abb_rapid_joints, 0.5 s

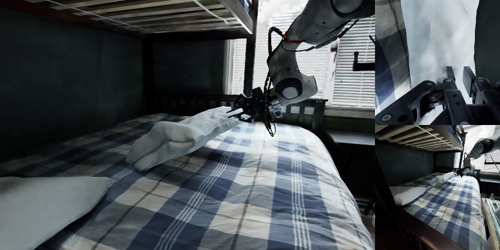R joints -35 43 -24 -92 112 129 -33, 579 -588 281, 91 -13 -41, 40 -9 91, 18. Camera 384 426 454, 36 -91 -21, -93 -37 0
MoveAbsJ [-34.6,43.3,-23.8,-92.3,111.9,128.7,-33.1], vmax, fine, tool0;
g_MoveTo 17.7;

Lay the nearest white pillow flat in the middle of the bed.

MoveAbsJ [-38.0,47.6,-21.0,-94.7,123.9,127.3,-45.2], vmax, fine, tool0;
g_MoveTo 0.1;
